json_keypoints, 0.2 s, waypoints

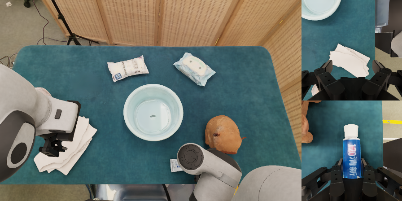R 271 -216 21, -1 -29 -96, -100 -6 3, 36. L 324 242 298, -4 0 -100, -100 2 4, 85. Camera 229 -11 849, 36 1 -93, 6 -100 1
{"right": {"points": [272.3, -181.0, 136.3, 298.7, -214.2, 20.7, 243.4, -217.5, 22.3]}, "left": {"points": [328.9, 241.9, 417.4, 271.8, 242.5, 299.5, 376.7, 240.6, 295.5]}}

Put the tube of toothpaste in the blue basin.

{"right": {"points": [268.8, -179.7, 140.9, 275.5, -214.0, 25.6, 255.6, -215.2, 26.6]}}
